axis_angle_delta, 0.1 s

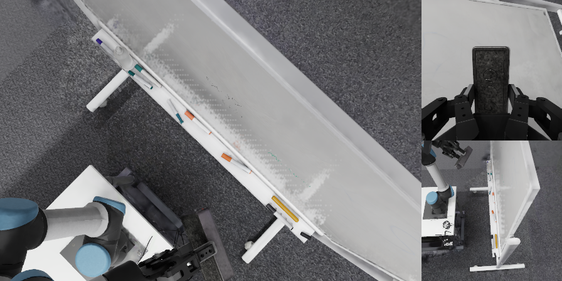R 392 -150 846, 80 -34 -50, -44 25 -86, 49. Camera 510 -68 1471, 5 5 -100, 69 -72 0

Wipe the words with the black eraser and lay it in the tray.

position: -5.2 0.1 -3.1; rotation: 0.27 0.94 -0.21 12.4; gripper: 0.9
